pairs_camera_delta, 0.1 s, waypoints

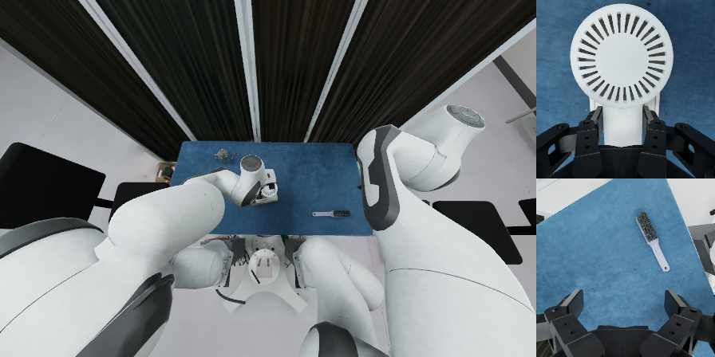R 376 -4 594, -1 36 93, -48 82 -32, 85. L -54 65 805, 0 36 93, 19 92 -35, 39. Camera 884, 0 -35 -94

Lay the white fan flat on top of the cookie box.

R: position x=+0 y=+0 z=+0 rotation rx=+0.0 ry=+0.1 rz=+0.0 grip=+1 | L: position x=+7 y=+5 z=+20 rotation rx=+0.3 ry=+0.4 rz=+2.3 grip=-39
